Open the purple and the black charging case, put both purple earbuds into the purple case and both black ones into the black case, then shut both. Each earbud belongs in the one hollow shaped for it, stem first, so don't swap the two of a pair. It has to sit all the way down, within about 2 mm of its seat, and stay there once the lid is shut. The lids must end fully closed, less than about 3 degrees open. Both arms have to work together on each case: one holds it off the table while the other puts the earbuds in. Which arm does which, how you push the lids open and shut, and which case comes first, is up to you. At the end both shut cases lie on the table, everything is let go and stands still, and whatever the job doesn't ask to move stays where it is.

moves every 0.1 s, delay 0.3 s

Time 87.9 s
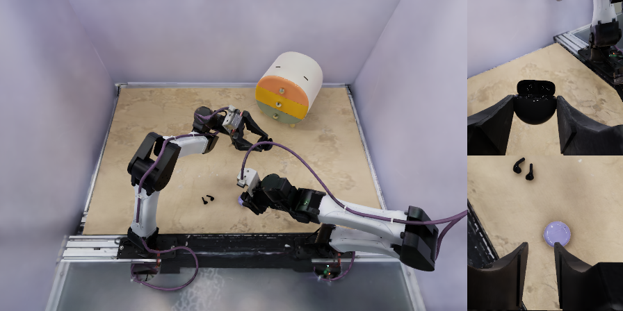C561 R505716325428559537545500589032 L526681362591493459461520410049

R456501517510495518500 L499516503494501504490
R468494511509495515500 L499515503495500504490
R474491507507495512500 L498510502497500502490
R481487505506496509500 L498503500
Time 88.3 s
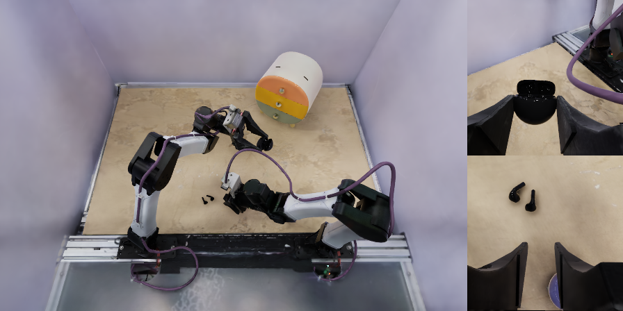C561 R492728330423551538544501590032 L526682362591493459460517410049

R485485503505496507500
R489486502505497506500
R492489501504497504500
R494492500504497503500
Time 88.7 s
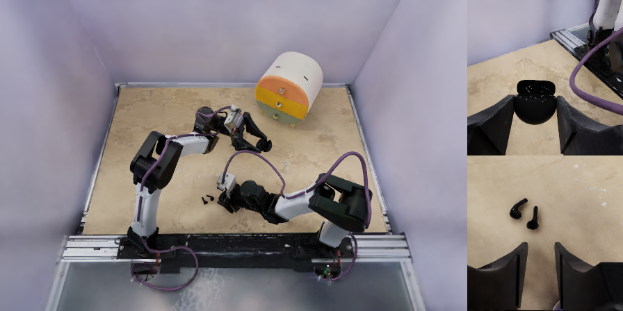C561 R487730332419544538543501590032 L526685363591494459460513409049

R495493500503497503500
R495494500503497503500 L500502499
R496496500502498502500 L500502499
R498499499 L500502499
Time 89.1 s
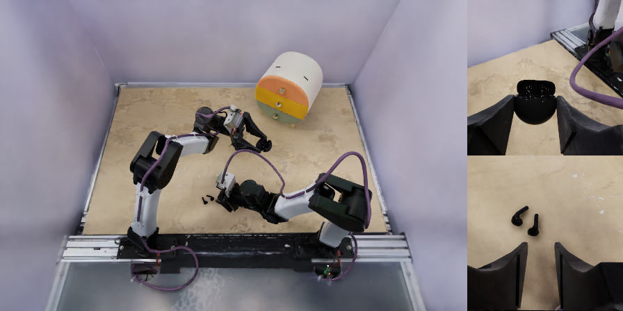C561 R486728333417541538542500591032 L526685363591493459460514409049

L500502499
hold
hold
hold
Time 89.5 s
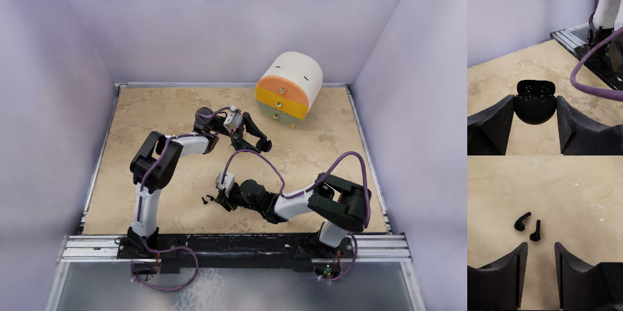C561 R484727333416539537540499592032 L526685363591493459460514409049

hold
R497506499499503500495
R493510498499506500495
R489513499499508500500
R487512499500510501500
R488507504500511502500
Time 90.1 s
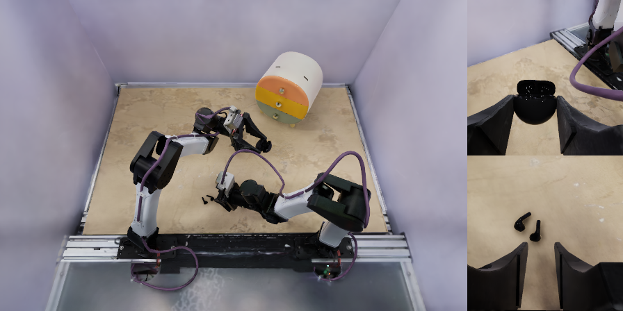C561 R484728333416539537540499592030 L526686363591494459460513409049

R490505508500510503500
R492503510500509503500
R493502509500507503500
R496501506500506502500
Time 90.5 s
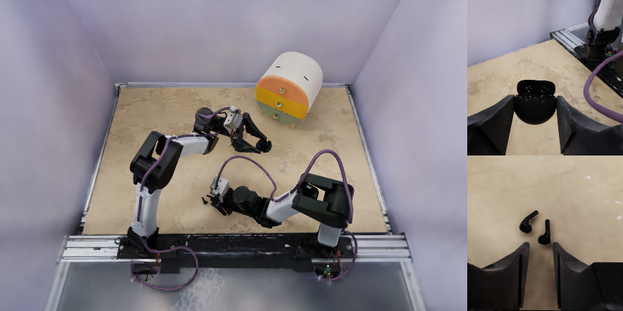C561 R480734331418541540543498590028 L526686363591494459460513409049

R499501503500505501500
R501501502499504500500
R502501501499504500500
R502501501499503500500
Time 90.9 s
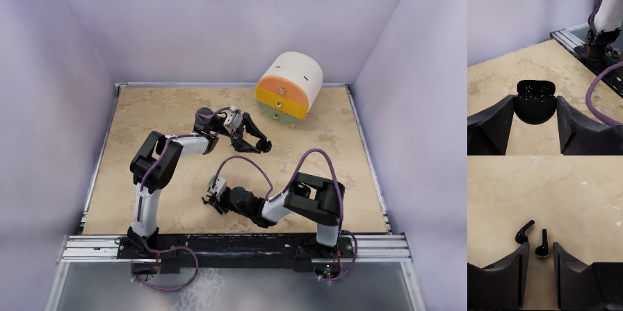C561 R478734333419539544547499588028 L526686363591494459460513409049

R502501501499503500500
R502501501499503500500
hold
hold
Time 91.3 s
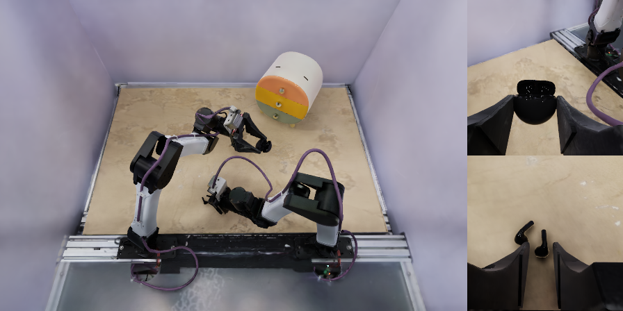C561 R478734333419539545548499588028 L526686363591494459460513409049

hold
R501501500500500500494
R501502499500500500494
R500501499500499500495
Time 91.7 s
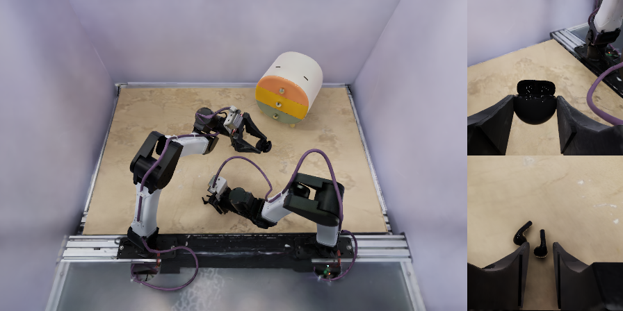C561 R478734333420538547550499586028 L526686363591494459460513409049

hold
hold
hold
R500501499500499500494
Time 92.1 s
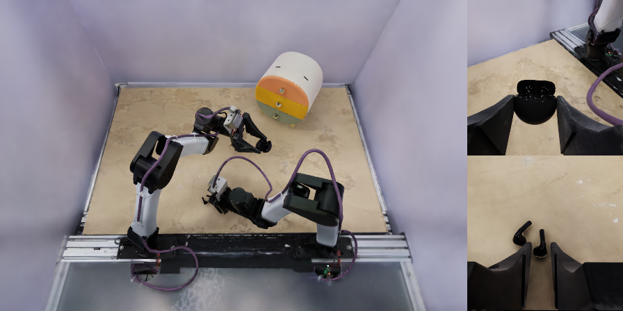C561 R478734333420539547550499586023 L526686363591494459460513409049

R500501499500500500494
R500501499500499500488
R501501499500500499490
R501501499500500499491
R501501499500500499492
R501501500500500499495
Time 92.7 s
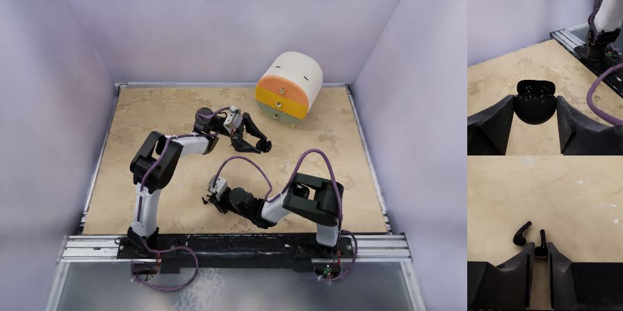C561 R478734334420538547550500586016 L526686363591494459460513409049

R501501500500500499495
R501501500500500499504
hold
hold
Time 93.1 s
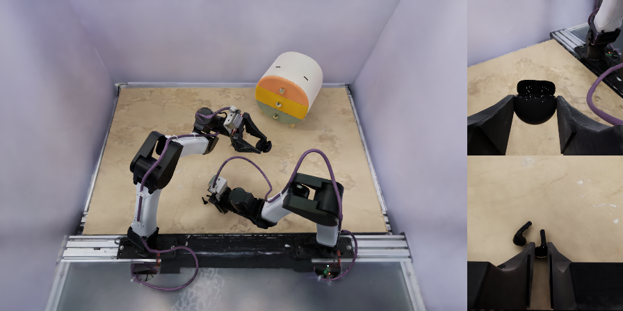C561 R478734334420538547550500586015 L526686363591494459460513409049

hold
L496500499500500501490
L492500498501500502490
R503494498 L483500494502499504490
R505488497499501499500 L475495492505498504490
R517473492496505498500 L470486488509499503490
R527459488494509498500 L469482487512500502490
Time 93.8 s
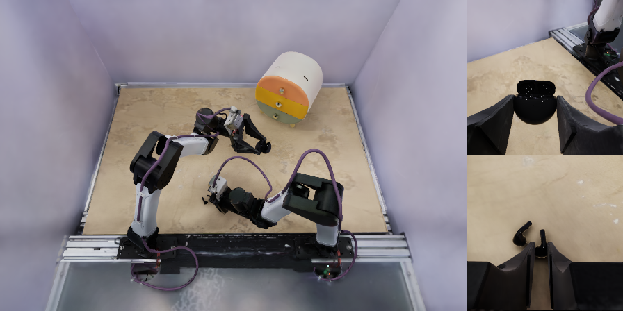C561 R478734334420538547550500586015 L525688362591495459460509409049

R543445484491515497500 L471489484510501502490
R555444482488519494500 L471499480507501503490
R567453482484520488500 L469500471506502502490
R571461485482520483500 L467495461507502501490
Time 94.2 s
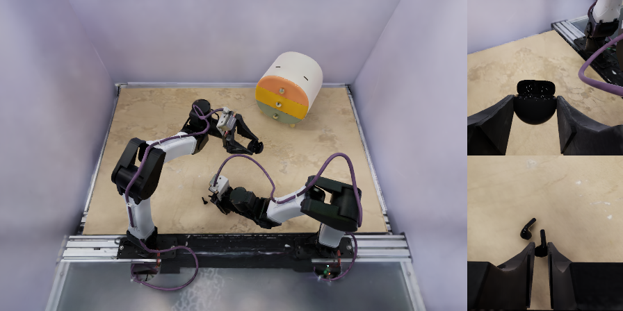C561 R482721330421539548553502585015 L517685361593501464465513407049

R571459490482519480500 L477489460507503497490
R571457493483517479500 L488486462507504494490
R571456496484513476500 L501487472506504492490
R570454501485511475500 L509485482505504491490
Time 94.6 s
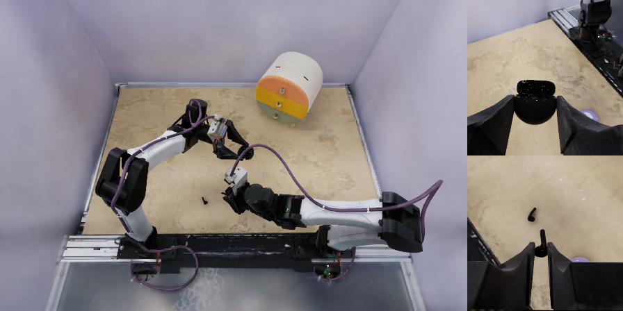C561 R495702325429546553563510577015 L510686355594506466465514407049

R562454508487506474500 L516478485506504489490
R553456510488501475500 L519473485507504487490
R538472513490496476500 L521475487506504487490
R527485514492492477500 L522480487504504488490
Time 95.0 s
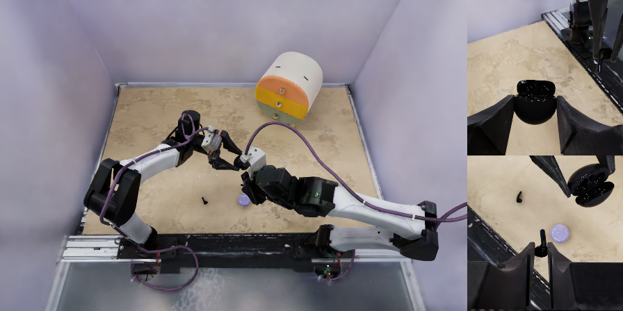C561 R513678326444563555574508566015 L509687346594503465465515407049

R515503511494492483500 L519482489504503489490
R506511509496493489500 L515483490504502490490
R501515507497495494500 L509485493504501492490
R497512508499496497500 L505489496503500494490
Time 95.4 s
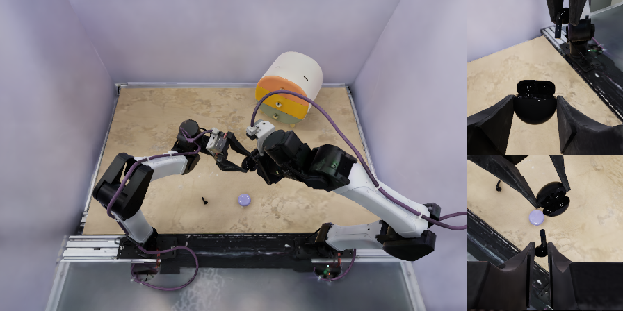C561 R520668333457575550575499566015 L515684343592495462463519409049

R497511507499498498500 L503491497503500496490
R496510506 L502493498502500497490
R496507506 L502495498
R496505506 L502496498
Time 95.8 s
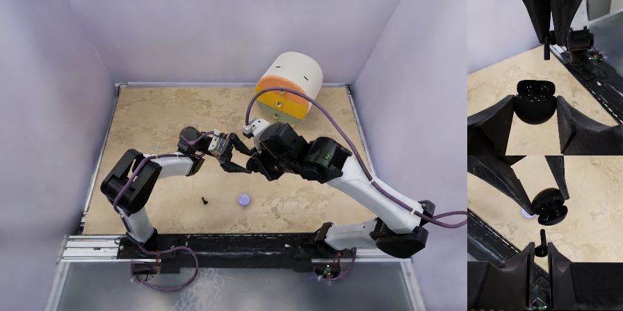C561 R521670334459578547572497569015 L517681342592492461463522410049

R496505506 L503497499
R496505505 L502499499
R497505505
R498503503
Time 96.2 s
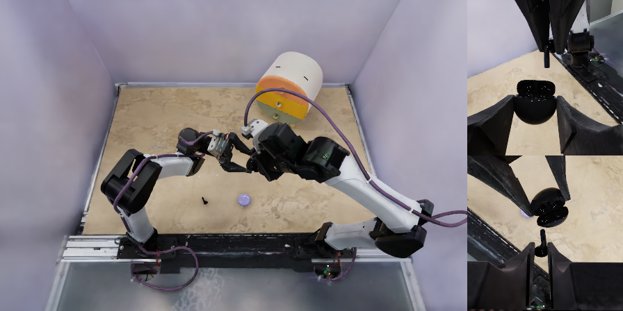C561 R521671334459579546572496570015 L517680341591491461464524410049

R499500501
hold
hold
hold
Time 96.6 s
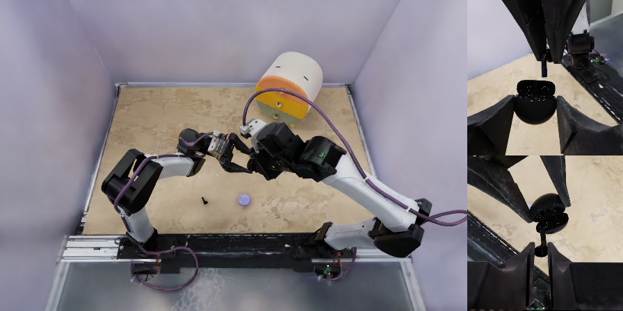C561 R520673335459579546572496570015 L517680341591490461464525410049

hold
R498502503
R496505505
R495505506
R495507506
R496507506
R496508506
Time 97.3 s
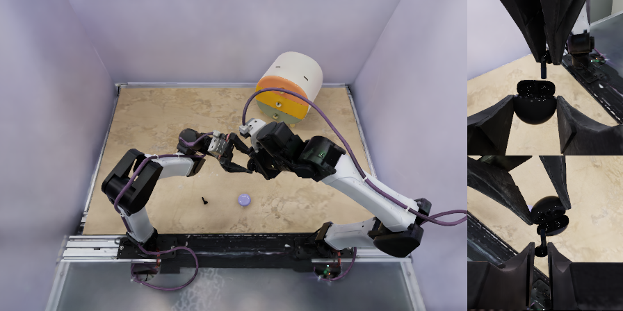C561 R519673336459578546571497570015 L517680341591490461464525410049

R497506505
R496507505
R496506505
R497506504
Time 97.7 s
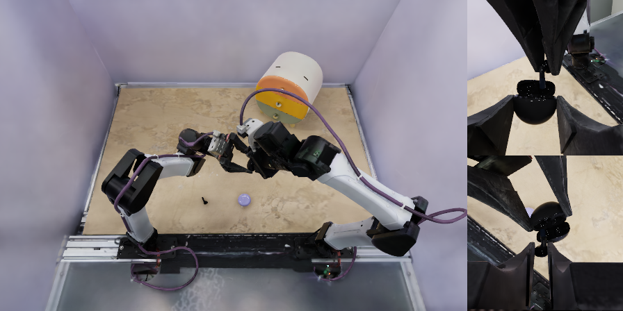C561 R518675337459579546571496570015 L517680341591490461464525410049

R498504503
R499502502
R500501502
hold
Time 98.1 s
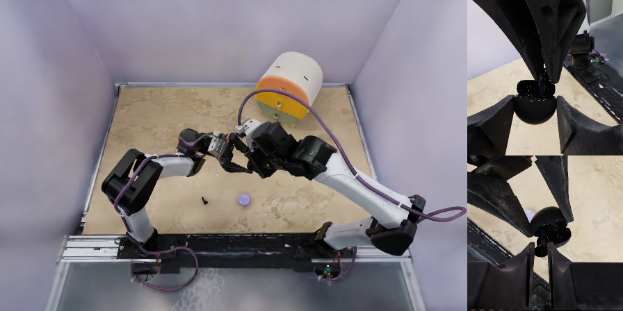C561 R517677338459579546571497570015 L517680341591490461464525410049

hold
hold
hold
hold
hold
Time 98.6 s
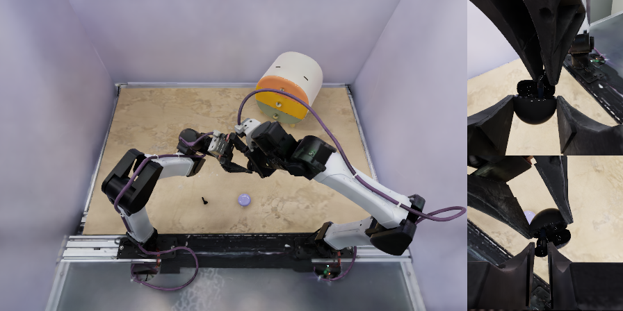C561 R517677338459578546571497570015 L517680341591490461464524410049

R499500500
R499499500500500501500
R498500501
R498499501
R498500501
R498501501
R497503502
R497504503
R496505503
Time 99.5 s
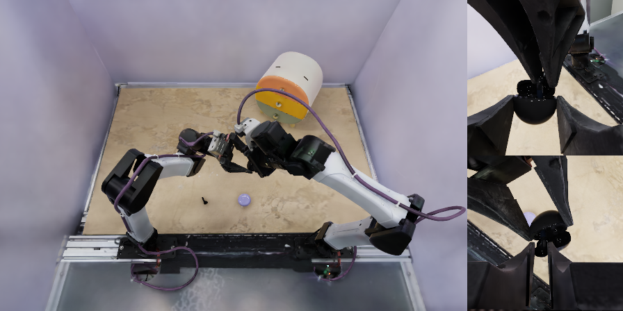C561 R516677339458578546572497570015 L517680341591490461464524410049

R496505504
R496505503
R496506503
R496504502
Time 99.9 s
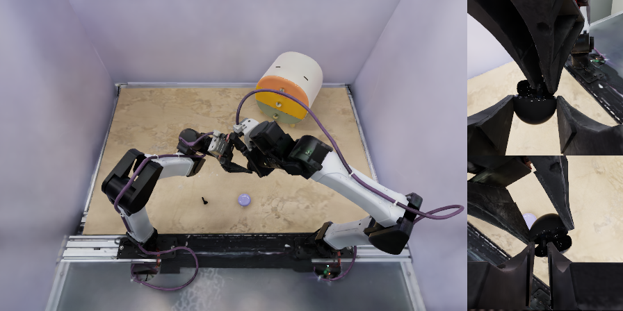C561 R516678340458578546572497570015 L517680341591490461464524410049

R497502501
hold
hold
hold
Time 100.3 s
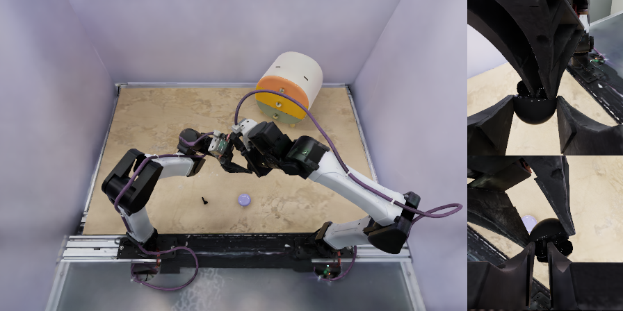C561 R515680341458578546572497570015 L517680341591491461464524410049

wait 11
R500500501501500500514
hold
hold
R500500500500500500493 L501498501
R500500500500500501492 L501498501
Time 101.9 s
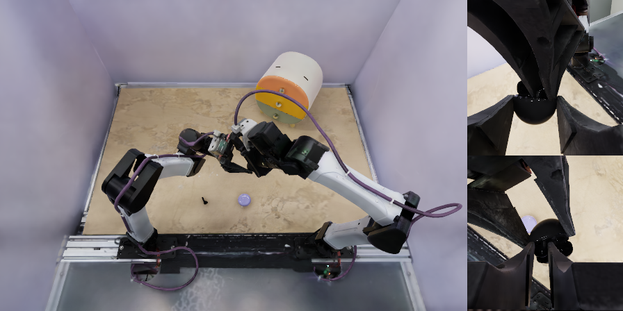C561 R515680341459578547572496570021 L517681341591491460463524410049

R500500500500500500493 L501498501
L501498501
hold
hold
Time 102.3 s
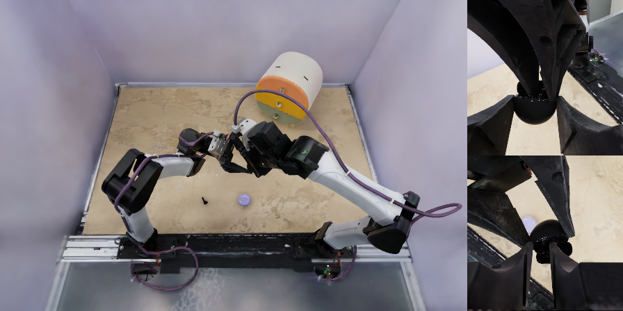C561 R514680341458578546571497570020 L517681341591491460463524410049

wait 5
R503495497
R505490493
R510481487500500500500
R514472482501500501500
R508476462505501506506
R500483444509502512506 L498504500
R486505437513504517507 L497506500
R476525447514508520500 L497507499
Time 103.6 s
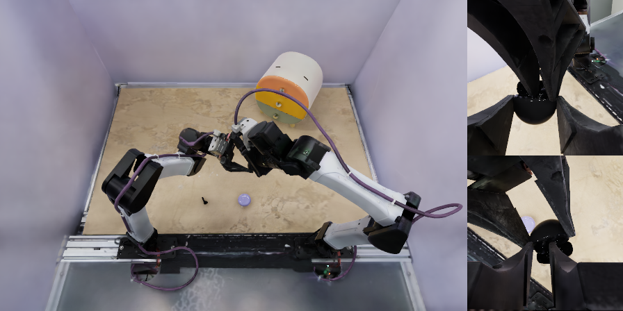C561 R515678340459577548572495570020 L518679342591490460464526411049

R464541472515514520505 L497507498499501503490
R453546488515516521500 L497507497499501502490
R448544502514516522506 L497506497499502502490
R444542507513514523500 L497504496
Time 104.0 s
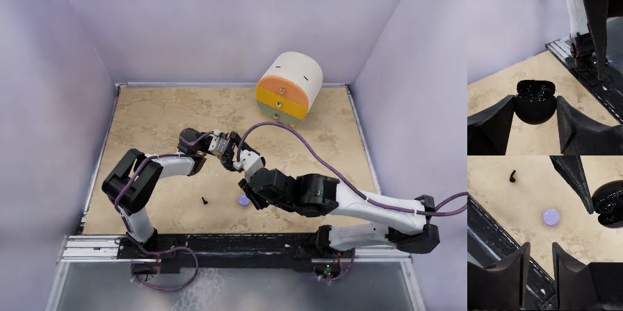C561 R511683318448567552567495574027 L518678342592489461465527410049

R443541513512512522500 L498503497
R442540515511510521500 L498503497
R446534518509509519500 L498502497
R450528519507507517500 L499502498
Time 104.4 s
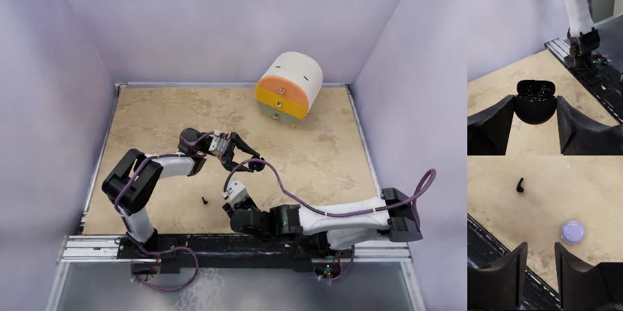C561 R497709315448554566575492566033 L518679342592490461465525410049

R459516520506505515500
R467509521505504512500
R476501520504503509500
R481497518503502507500
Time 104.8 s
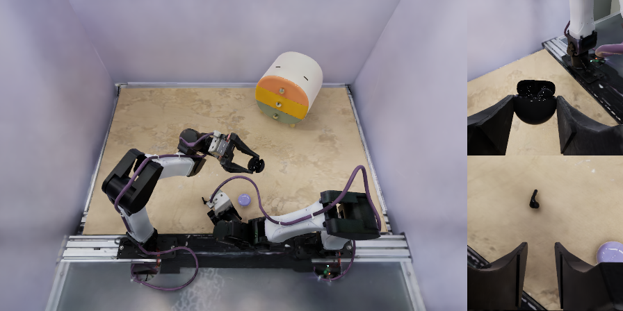C561 R483726318446546571578495562033 L518680341591490460463526411049

R485492512503501505500
R487489507502500504500
R489488503502499503500
R491489502
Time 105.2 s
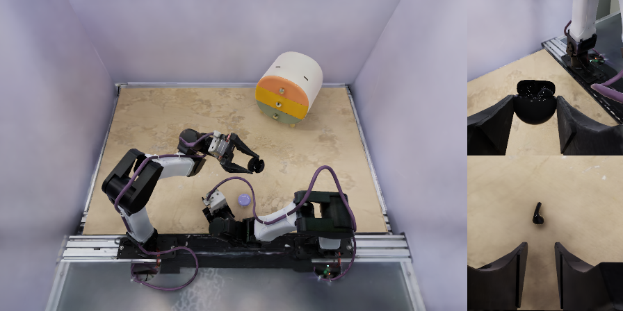C561 R480730323446541574580498559033 L518680341591490459463526411049

R492490502
R493492502
R493492502
R494493502
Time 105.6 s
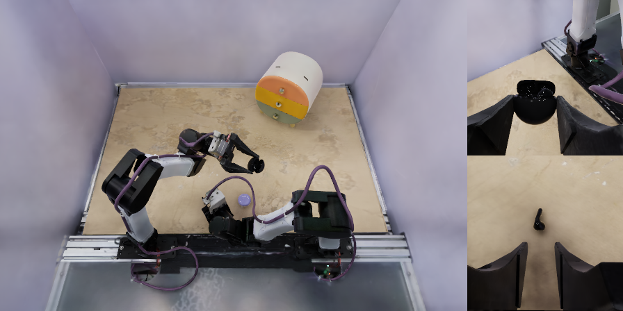C561 R479729324446540574580499560033 L518680341591490459463526411049

R497496501
hold
hold
hold
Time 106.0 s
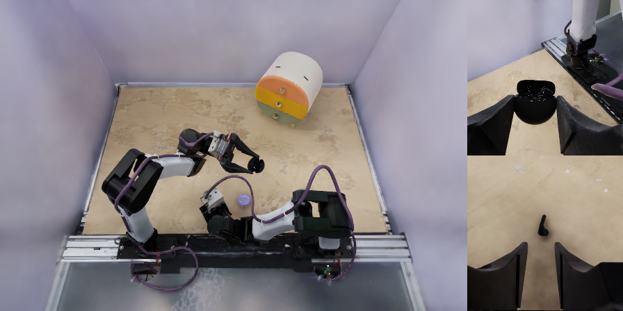C561 R477727324445538574580500560033 L518680341591490459463526411049

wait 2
R498506504
R496509508
R493513511
R490516512
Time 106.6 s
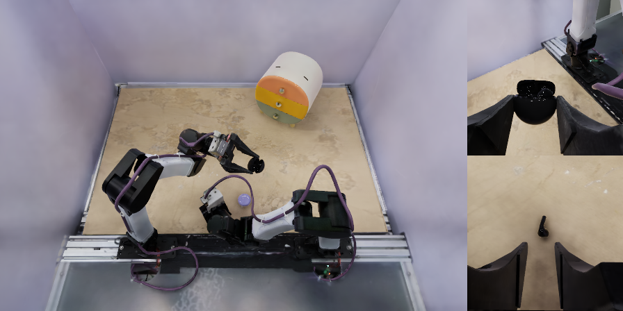C561 R477727324445538574580499560033 L518680341591490459463525411049

R488514509
R487510508500499503500
R487506506500499504500
R488504505500499504500
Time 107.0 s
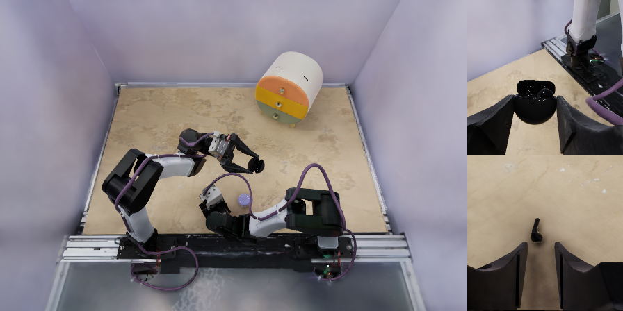C561 R477732328447540575581497559033 L518680341591490459463525411049

R490502503500499504500
R493501501500499503500
R495501500
R496501499
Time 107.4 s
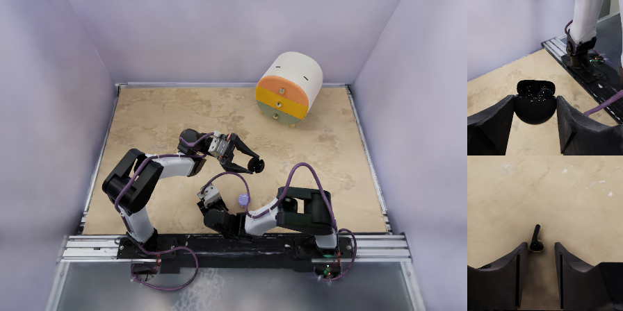C561 R474734330447540575581498559033 L518680341591490459463525411049

R496501499
R496501499500499502496
R497501499
R498501499
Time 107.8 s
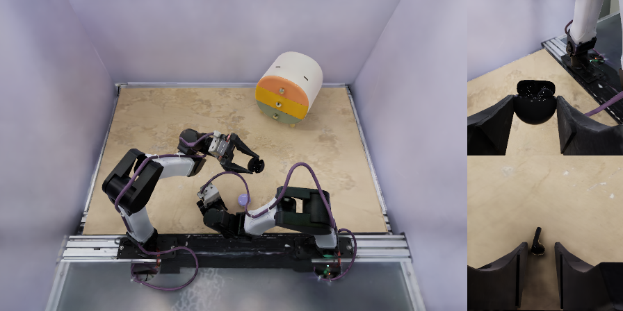C561 R474734330447539575581498559033 L518680341591490459463525411049

hold
hold
hold
hold
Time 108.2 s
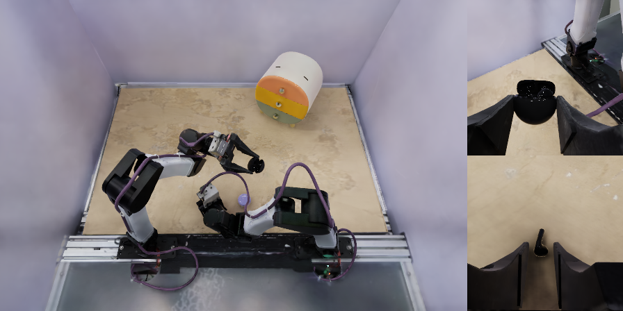C561 R473734330445538575581500559030 L518680341591490459463525411049

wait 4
R501501500500500499494
R500501500500500499494
R501501500500500499488
R500501500500500499488
R501501500500500499488
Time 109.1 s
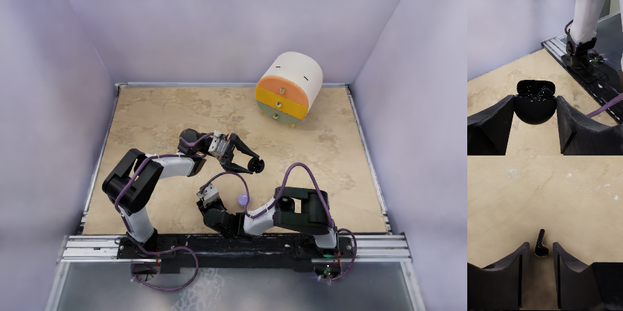C561 R473734330445538575581500559025 L518680341591490459463525411049

R500501500500500499491
R500501500500500500491
R500501500499500500495
R500501500499500500495
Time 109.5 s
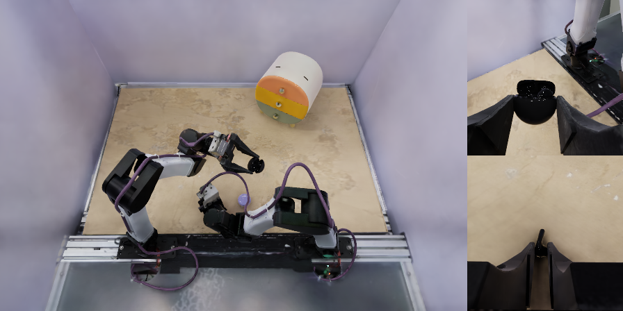C561 R473734330445538575581500559015 L518680341591490459463525411049

R500501500500500500495
R500501500500500500504
hold
hold
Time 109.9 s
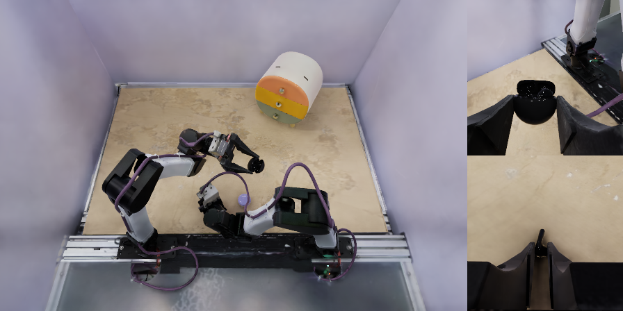C561 R473734330445538575581500559015 L518680341591490460463525411049

R501494497500499499500
R502487494501498499500
R510469486506496495500
R519451479511494492500
R531431471516491488500
R542421468520490485500
R554424473522490478500
R562431479523491472500
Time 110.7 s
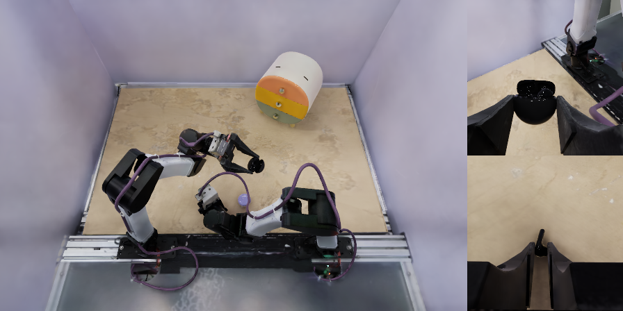C561 R474725325442537572576493565015 L518680341591490460463525411049

R569440487522491466500
R571442492520490462500
R571439503515488460500
R573438510511487458500
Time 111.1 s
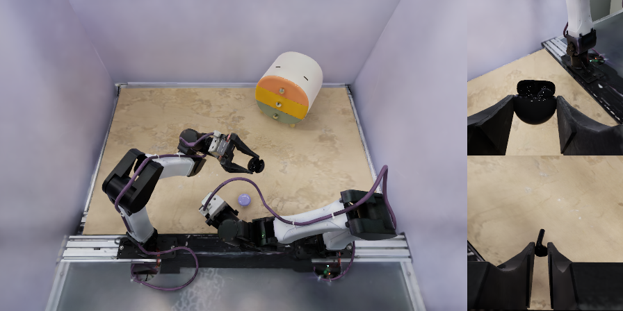C561 R486699315436532570564471571015 L518680341591490460463525411049

R577447523503482455500
R578458531496478452500
R573475541487474454500
R565487540479470458500
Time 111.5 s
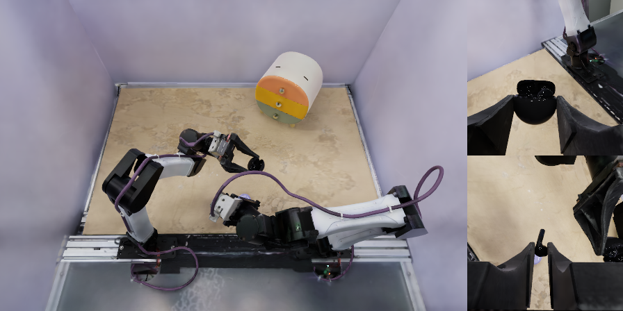C561 R500678315438540567546450573015 L518680341591490460463525411049

R545505531475470466500
R526517521473469473500
R505527501479473482500
R493526489485477491500
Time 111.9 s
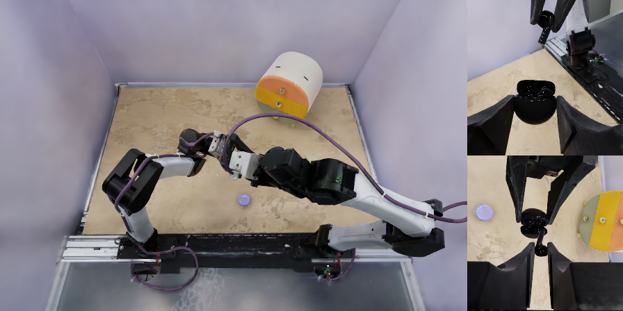C561 R523661338453569554518447583015 L518680341591490460463525411049

R489519484492484497500
R489514487496490500500
R493513491498494500500
R494510493498496500500
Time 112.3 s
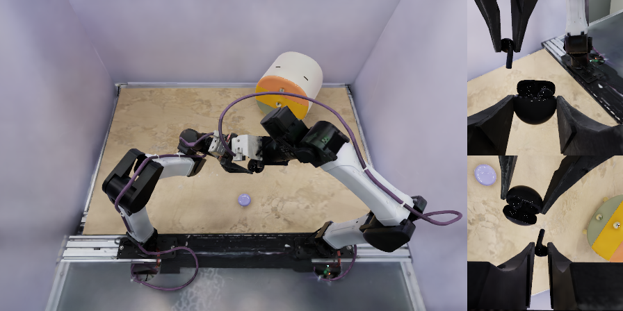C561 R524668341456584532494462592015 L518680341591490460463525411049

R495505496499497501500
R495502496500497502500
R495502497500497502500
R495502497500497502500
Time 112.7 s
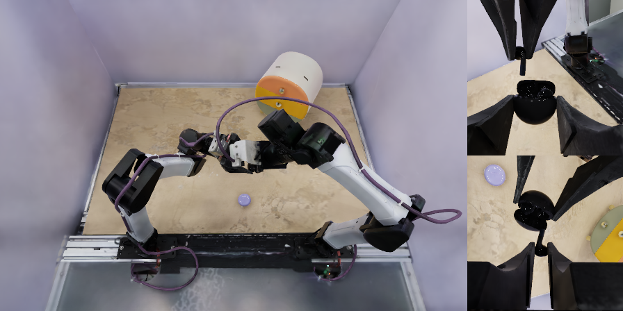C561 R523671340457586529491464593015 L518680341591490460463525411049

R496502497
R498501497
R499499498
R501498499
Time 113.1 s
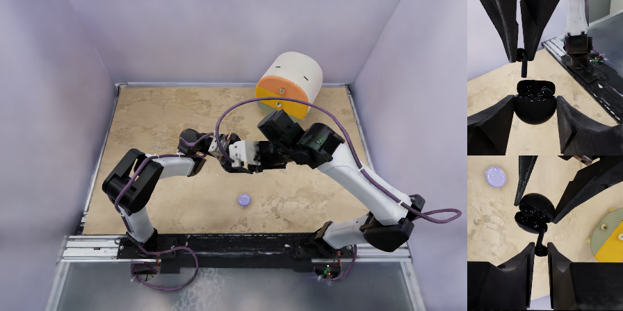C561 R522672339456585528490464593015 L518680341591490460463525411049

R501497499
R502498499
R502498499
hold
